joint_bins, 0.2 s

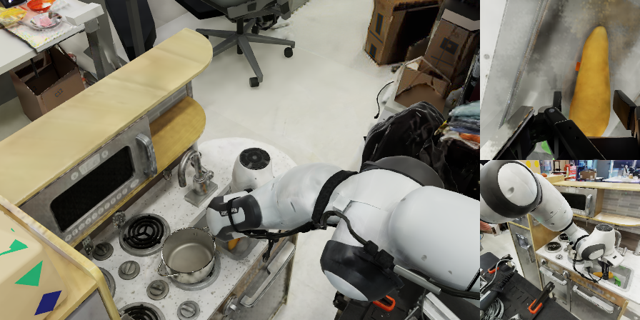R joints 0 89 -21 -58 38 156 32, 718 -201 27, 20 -9 -98, 88 45 14, 56. Camera 230 404 1045, 45 -56 -70, -78 -63 0

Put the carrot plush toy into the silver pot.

128 129 128 128 128 128 129 46
